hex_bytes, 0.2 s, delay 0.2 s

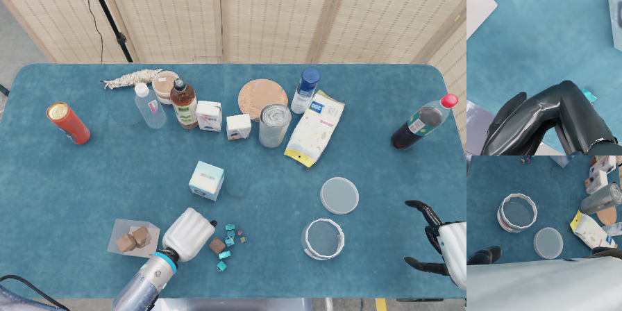R 344 618 81, -55 75 36, -6 -46 88, 102, tips -16 72 136, -21 160 137, -27 79 86, -39 82 70, -56 79 65. L -91 787 91, 8 99 -6, 70 -1 71, 43, tips 10 94 117, 28 131 139, 30 80 88, 41 83 68, 58 79 64. Camera 846, 0 93 36, 100 0 0

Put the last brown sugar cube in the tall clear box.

8008008008008008000008008008008008008008008008008008008008008008007E98188288138147EF850800800800800800800800800800800800800800800800
